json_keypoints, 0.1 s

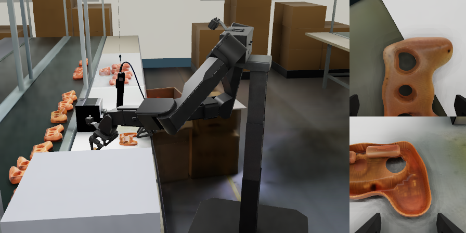R 565 50 12, 76 26 -60, 32 -95 0, 51. L 635 347 59, 44 -6 -90, -14 -99 0, 89. Base. Camera -123 1827 797, 26 -90 -34, -96 -27 0
{"right": {"points": [473.9, 19.0, 84.1, 554.0, 83.2, 12.5, 576.4, 16.2, 12.4]}, "left": {"points": [582.9, 354.2, 166.6, 627.8, 293.5, 58.6, 642.6, 401.4, 59.0]}, "base": [0.0, 0.0, 0.000]}

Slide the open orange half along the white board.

{"right": {"points": [476.1, 3.2, 84.5, 546.8, 79.0, 13.2, 578.9, 10.4, 12.3]}, "left": {"points": [583.1, 354.1, 166.9, 627.8, 292.7, 58.8, 642.9, 402.0, 59.3]}, "base": [-0.2, -0.1, 0.001]}
